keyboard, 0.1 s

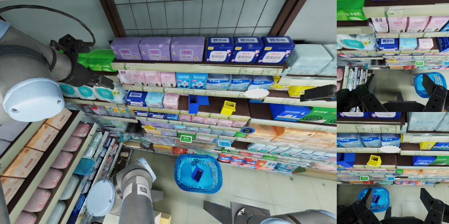R 415 329 233, 9 87 49, 99 0 -17, 88. L -300 338 367, 8 88 47, 98 2 -19, 88. Camera 765, -8 83 55, 100 10 0

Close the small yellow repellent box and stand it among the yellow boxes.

L> d2 f4 w7
